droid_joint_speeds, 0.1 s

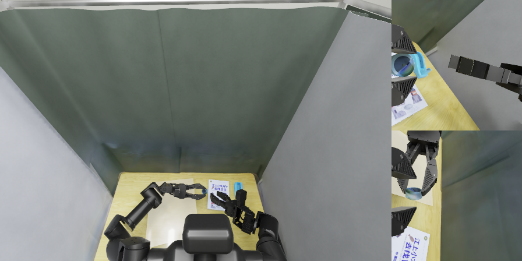R joints 21 -22 -9 -155 -77 62 -26, 359 -76 189, 68 57 -46, 40 -82 -42, 44. L joints -29 41 -46 -87 11 -32 -47, 400 -14 135, 6 -98 -21, -80 8 -59, 36. Camera -64 20 1174, 69 2 -72, 1 -100 -1

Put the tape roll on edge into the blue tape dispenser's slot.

[0.00, -0.10, 0.31, 0.07, 0.39, -0.31, 0.34, 0.59, -0.26, -0.29, 0.03, 0.85, 0.08, -1.06, -0.36, 0.78]
